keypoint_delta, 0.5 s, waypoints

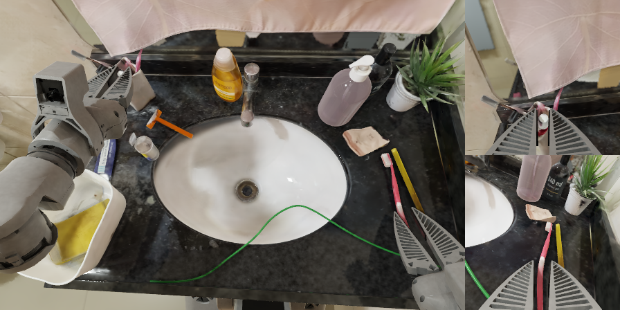R 301 525 56, 1 60 80, 93 -31 22, 22. L -232 437 321, 4 47 88, 99 9 -9, 16. Camera 550, -4 94 33, 100 4 0

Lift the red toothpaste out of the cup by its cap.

R484472493494495505502492507 L508461491495500500507501499
